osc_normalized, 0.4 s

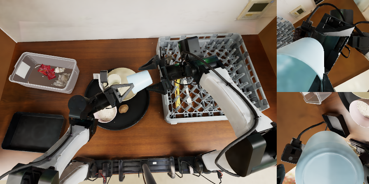R 325 -10 281, -1 92 -38, -52 -34 -79, 91. L 292 50 290, 41 -91 12, -50 -11 86, 4. Camera 69 27 794, 37 -1 -93, -4 -100 0

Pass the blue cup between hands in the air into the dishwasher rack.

[0.007, -0.008, 0.002, -0.003, 0.000, -0.001, -0.12, 0.002, 0.002, 0.000, 0.000, 0.000, 0.000, 1.00]
